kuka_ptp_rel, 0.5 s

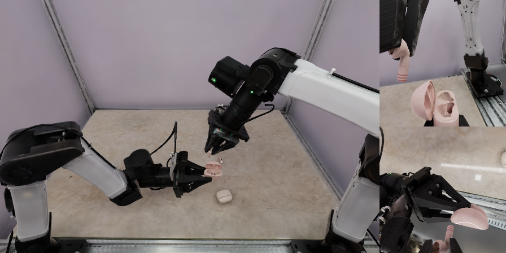R joints 54 99 109 -80 -22 60, 168 -64 277, -12 47 -87, -7 -88 -46, 15. L joints -62 111 39 79 29 4, 144 -54 193, -3 -99 11, -99 2 -13, 20. Camera -179 -11 642, 77 1 -64, 1 -100 -1

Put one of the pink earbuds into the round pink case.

R: PTP_REL {A1 -0.99, A2 -2.99, A3 -9.76, A4 3.80, A5 -3.37, A6 4.57}
R: GRIP(12.1)
L: PTP_REL {A1 0.02, A2 -0.23, A3 -0.07, A4 0.05, A5 -0.02, A6 0.12}
L: GRIP(13.2)
